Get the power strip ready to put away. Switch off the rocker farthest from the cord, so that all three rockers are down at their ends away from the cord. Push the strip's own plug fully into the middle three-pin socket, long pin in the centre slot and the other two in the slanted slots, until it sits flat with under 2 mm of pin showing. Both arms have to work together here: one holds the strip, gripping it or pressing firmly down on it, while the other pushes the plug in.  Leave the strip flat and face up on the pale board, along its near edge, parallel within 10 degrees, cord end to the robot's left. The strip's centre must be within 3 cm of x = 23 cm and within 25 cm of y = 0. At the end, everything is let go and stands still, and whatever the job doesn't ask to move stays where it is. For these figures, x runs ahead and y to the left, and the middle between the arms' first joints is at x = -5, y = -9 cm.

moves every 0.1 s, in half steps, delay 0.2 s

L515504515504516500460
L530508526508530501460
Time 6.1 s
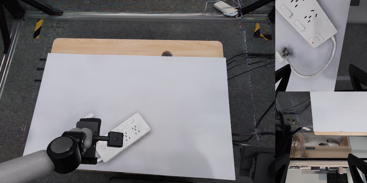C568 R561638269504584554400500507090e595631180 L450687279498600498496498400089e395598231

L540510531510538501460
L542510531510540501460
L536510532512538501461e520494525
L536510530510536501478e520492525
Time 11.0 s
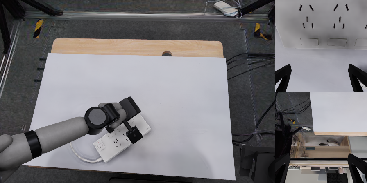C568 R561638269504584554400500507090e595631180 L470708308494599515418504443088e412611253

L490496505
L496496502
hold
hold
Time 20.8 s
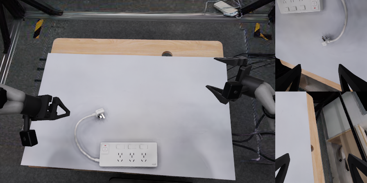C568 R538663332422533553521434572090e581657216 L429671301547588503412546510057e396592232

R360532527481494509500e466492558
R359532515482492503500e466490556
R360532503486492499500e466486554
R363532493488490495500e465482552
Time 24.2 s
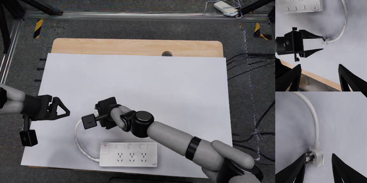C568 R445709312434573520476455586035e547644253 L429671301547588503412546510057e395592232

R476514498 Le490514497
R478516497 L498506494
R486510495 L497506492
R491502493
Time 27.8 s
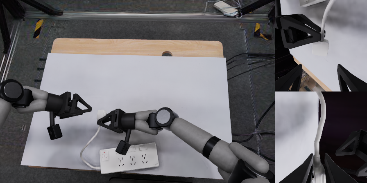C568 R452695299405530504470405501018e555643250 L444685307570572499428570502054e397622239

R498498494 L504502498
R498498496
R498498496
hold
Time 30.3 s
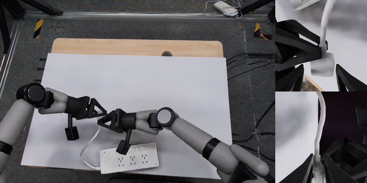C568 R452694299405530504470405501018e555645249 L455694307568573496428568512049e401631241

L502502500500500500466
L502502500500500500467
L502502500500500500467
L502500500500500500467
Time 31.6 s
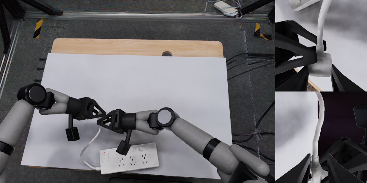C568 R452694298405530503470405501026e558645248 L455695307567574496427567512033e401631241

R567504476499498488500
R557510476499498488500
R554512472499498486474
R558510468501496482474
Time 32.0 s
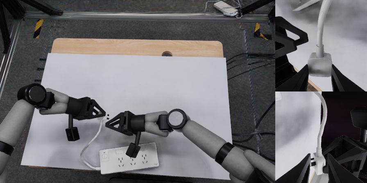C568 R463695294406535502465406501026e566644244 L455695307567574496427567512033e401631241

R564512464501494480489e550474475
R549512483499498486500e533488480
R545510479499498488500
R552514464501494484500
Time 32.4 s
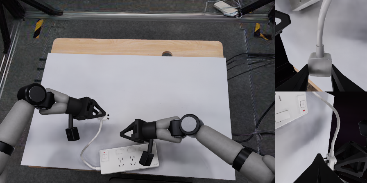C568 R474696289411546500454411499000e574639241 L455695307567574496427567512033e401631241

R565518458501492478500
R549514479501496484500
R547508481503496484500 L500500498500498504490
R552514464501494482500 L500500498499496510490
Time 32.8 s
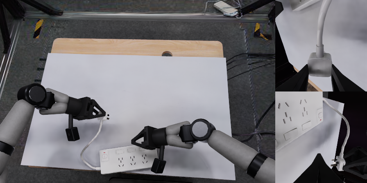C568 R483699282416554497446416498000e580634237 L455695307567574496427567512033e401631241

R567518459501494478500 L502498496499496512490
R547514479501496484500 L500494502501498508490
R535526484503496486500 L500492500501496508490
R533542482503494484500 L502494498501494514490
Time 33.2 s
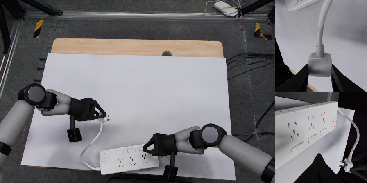C568 R493702275423564494436423496000e585629234 L455696306563578497423563510033e400628241

R525556482501496486500 L502494496501494518490
R512558495499498490500 L500492498501494518490
R504550498 L500492498499494518490
R498532496 L502492496499494516490
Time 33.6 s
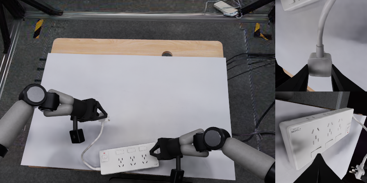C568 R497711274429571493430429492000e585629233 L456696305554584499416554506033e399623241

R506522494 L502492496499494516490
R512520493 L502492496499492518490
R517526491 L502492498501492518490
R523530488 L504490496501494516490
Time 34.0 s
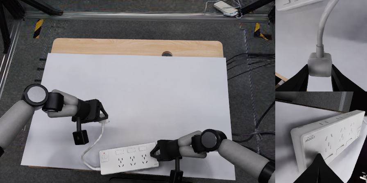C568 R497714273429570492431428492000e583632234 L456695304543590500410543502033e398618241

R527536486 L513496479499492518490
R531542484497502492500 L526500464499492520490
R531540482497502490500 L534504446497494518490
R531540482497500488500 L534506444497494516490
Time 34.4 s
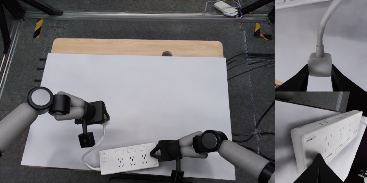C568 R497714273426567493433426490000e583633233 L460695300531595502405531498033e397614240

R531540482497500488500 L532506444497494514490
R531540482497502488500 L534506444499494514490
R531540484497502488500 L536506439499494516490
R531540482495500488500 L538508439497494516490
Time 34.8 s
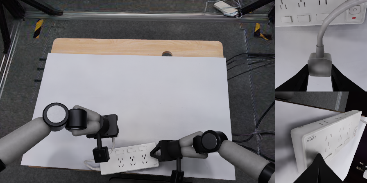C568 R497714273426567493434426490000e583633233 L467697289520598502402520493033e396612238

R531540482495500488500 L538508441497494514490
R531540484497502488500 L538508445499494514490e511506509
R531540484497502488500 L538506445499496512490e513506511
R531540484497502488500 L528500466499500508490
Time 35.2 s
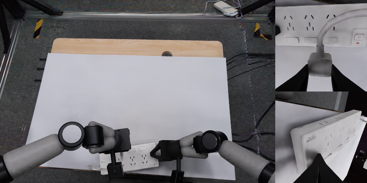C568 R497714273426567493434425490000e583633233 L474699277509600501401509488033e397613238

R531540482497500486500 L523500478500498504490
R531540482497500486500 L520508477500496506490
R531540484497500486500 L522510468
R531540484497502486500 L522508472496500502490
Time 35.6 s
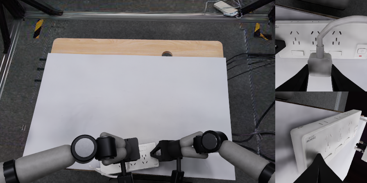C568 R497714273426566493434425490000e583633233 L478700272502600503401502486033e399615239

R531540484497502486500 L515506479e511496511
R531540482497500486500 L511508485e511492511
R531540482497500486500 L508506497
R531540484497500486500 L506506502
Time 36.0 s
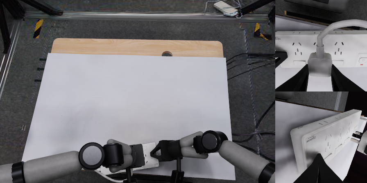C568 R497714273426567493434425490000e583633233 L480703267500600501401500487033e400616241

R531540484497502486500 L506508498
R531540484497502488500 L506510496
R531540482497500486500 L506510494
R531540482497500486500 L505510492
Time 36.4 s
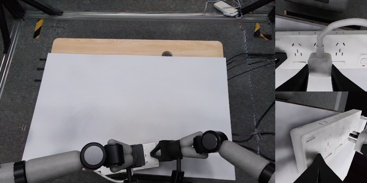C568 R497714273426567493434425490000e583633233 L480704269500600502401500487033e401616241

R531540484497502486500 L505506492
R531540484497502486500 L505504492e504496506
R531540482497500486500 L505502492e504494506
R531540482497500486500 L506500496
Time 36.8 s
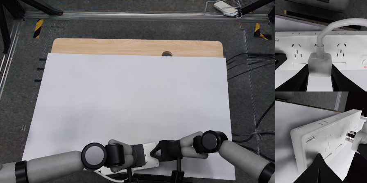C568 R497714273426567493434425490000e583633233 L480705268500600502401500487033e401617241

R531540484497500486500 L504498500
R531540484497502486500 L504498498
R531540484497502486500e505510488
R531540482497500486500
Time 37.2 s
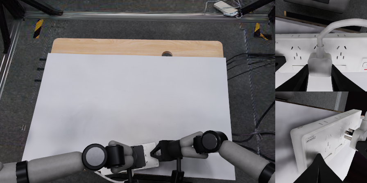C568 R497714273426567493434425490000e584634233 L480706268500600502401500486033e402616242

R529542484497500486500
R531540484497500486500
R531540484497500486500
R529540484497500486500
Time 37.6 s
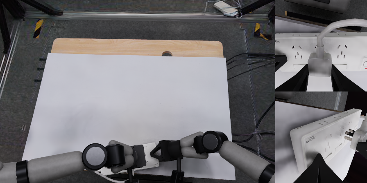C568 R497714273425566493434425491000e584634232 L481705268501600501401501486033e401616242

R529540484497500486500
R529540484497500486500 L500504496500500496490
R531540484497500486500 L502508494501500492490
R531540484497500486500 L500508494501500492490
R529540484497500486500 L500506494
R529540484497500486500 L500502496
R529540486497500486500
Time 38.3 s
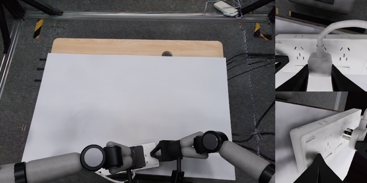C568 R497714273425566493434425491000e584634232 L481706268506600502401506485033e401616241

R529540484497500486500
R529540484497500486500
R529540484497500486500
R529540486497500486500
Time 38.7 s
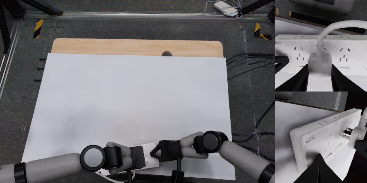C568 R497714273425566493434425491000e584634232 L481706267506600502401506485033e401616241

R529540486497500486500
R529540484497500486500
R533544484497500486500 L498504500
R535546482497500486500 L498508500
R537550482497502486500 L498512500
R539552479497502486500 L500514502
R539552479497502486500 L500516500
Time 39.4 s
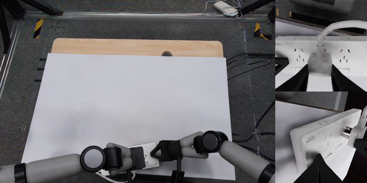C568 R497714273425566493435425490000e584634232 L481707267506600502401506486033e401617241

R539552477495502484500 L502518500
R539552477495502484500 L500518500
R539552477495502484500 L500518500
R539552477495502484500 L498518500
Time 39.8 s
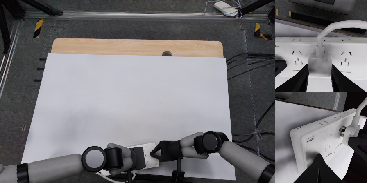C568 R497714273425565493435424490000e584635232 L481710267506600502401506486033e401618241

R539552477495500484500 L498518498
R539552477495500484500 L496516496500502500490
R539552479497502484500 L494516494
R539552479497502482500 L494514494500504500490
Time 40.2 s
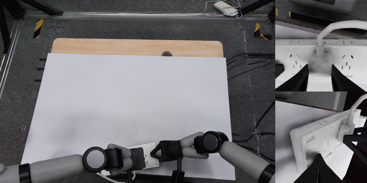C568 R497714273424565493436424490000e584635232 L481712267506600502401507487033e401619241

R539552479495502482500 L491514493
R539552477495500482500 L489518491498504502490
R539552479495502482500 L487520491
R539552479497502482500e505512486 L487520491
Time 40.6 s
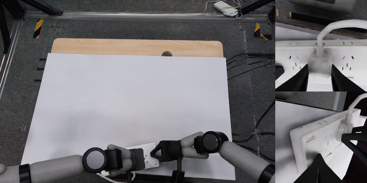C568 R497714273424565493436424490000e584635232 L481712267507600503401507489033e401619241

R537552480497502482500e505512486 L487518491
R537552480497500482500 L487520491
R539552479497500482500 L487518491
R539552479497500482500 L487518491
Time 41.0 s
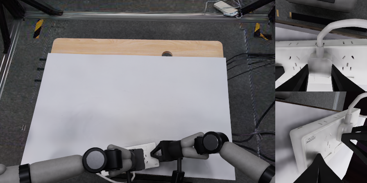C568 R497714273424565494436424490000e584635231 L481712267507600504401507490033e401619241

R539552479497500482500 L487518491
R539552479497500482500 L487518491
R539552479497500482500 L487520491
R527526486497500482500 L491516493
R516498493497500482500 L494512494
R512492495495500484500 L494512496
R512466501498500494500 L494508498498502502490
R510442503 L494506502
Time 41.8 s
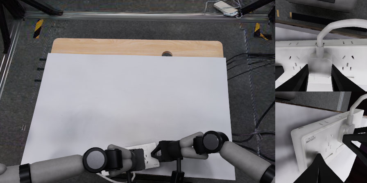C568 R498714272429570492430429492000e585633231 L482712267507600504401508491033e402620241

R509452507 L494506502
R522468505 L494506506498504504490
R532470498 L495504510498506502490
R532470496 L493504511498506502490
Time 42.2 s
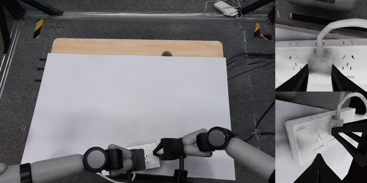C568 R500706273430571493430429492000e588627231 L482712267507600503400507493033e402620242

R526470500 L491504511500504502490
R518474499 L491504511500504504490
R514478499 L493504513
R506486500 L491504517500508502490
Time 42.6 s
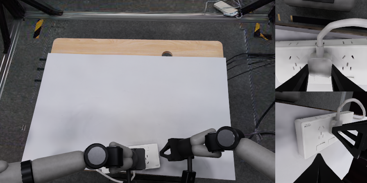C568 R506702272431572492429430492000e590623229 L482712268507600502400507498033e403620243

R500490500 L491506517500512502490
R496492500 L489506519500512504490
R496492498 L489504521502510504490
R500500500500500500500 L500500500500500500490
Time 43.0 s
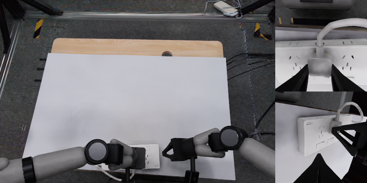C568 R507701272431572492429430492000e591621228 L482712269507600500400507506033e404619244

R500500500 L500500500500500500490
L498500504
L498500504
L496500504
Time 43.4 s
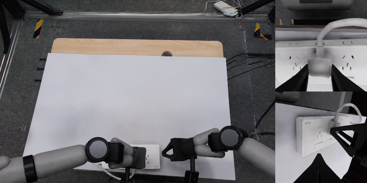C568 R507701272430571492429430492000e591621228 L482712269507600500401507508033e404620244

L496500504500500502516
L496500504500500500516
L496500504500500500515
hold
hold
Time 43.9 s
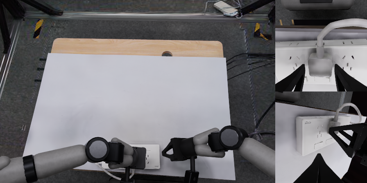C568 R507701272430571492429430492000e591621228 L483712269508600500401508508048e404619244

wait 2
L498476502500500502505
L500450500502500502505
L488430507
L475426512
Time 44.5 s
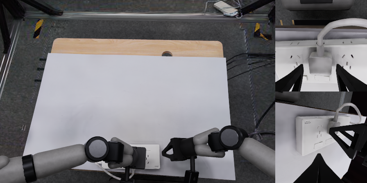C568 R507701272430571492429430492000e591621228 L483708268508600500401508509052e403616243

L457420523
L451414523
L469446516
L486482507
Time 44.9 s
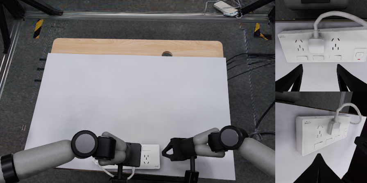C568 R507701272431572492429430492000e591621228 L477692271508600500401508509052e400606240

L502500496
L502502494
L502502494
L502502494
L502502494
L502500496
hold
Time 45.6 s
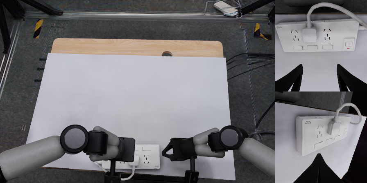C568 R507701272431572492429430492000e591621228 L475690273507600502401507508052e399602238

hold
hold
R508486499500500502540
R516474499500500500540
R522466499500500500540
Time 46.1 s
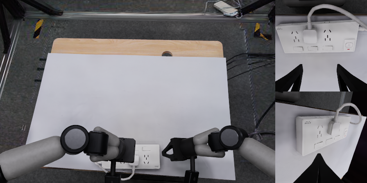C568 R507700272431572492429430492010e591620228 L475690273507600501401507508052e399602238

R522464499500500502533
R522466497498500502519
R520466497498500502508
R510476499
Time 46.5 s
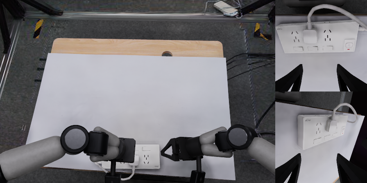C568 R512694272431572492428431493062e593615226 L475690273507600501401507508052e399602238

R502488502
R498496498
R498496498
R498496498
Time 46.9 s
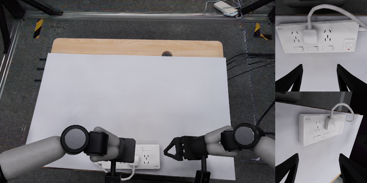C568 R514691272431572493428431493062e594612225 L475690273507600501401507508052e399602238

R498496498
hold
hold
hold
hold
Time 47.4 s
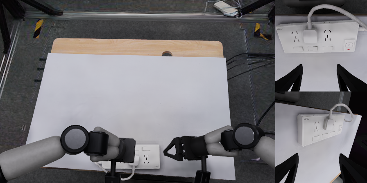C568 R513691272430571492429430493062e594612225 L475690273507600501401507508052e399602238

hold
hold
hold
hold
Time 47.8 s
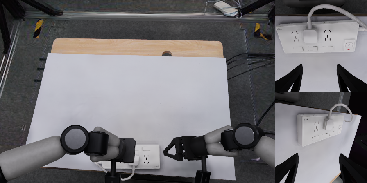C568 R513691272430571492429430493062e594612225 L475690273507600501401507508052e399602238

hold
hold
hold
hold
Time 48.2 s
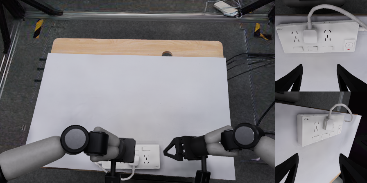C568 R513691272430571492429430493062e594612225 L475690273507600501401507508052e399602238

hold
hold
hold
hold
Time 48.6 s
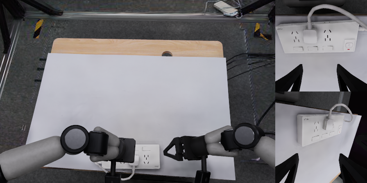C568 R513691272430571492429430493062e594612225 L475690273507600501401507508052e399602238

done
